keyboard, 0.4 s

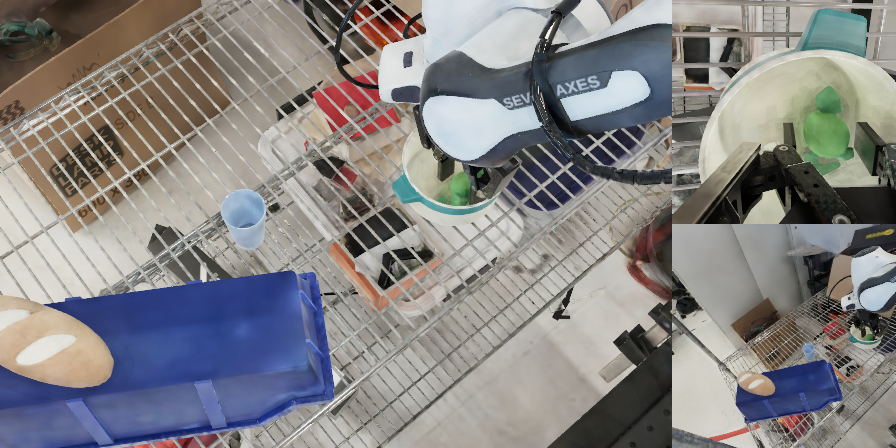R 149 837 463, 10 98 -15, 63 -18 -75, 49. Camera 864, 0 90 44, 100 0 0

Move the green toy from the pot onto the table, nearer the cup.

-
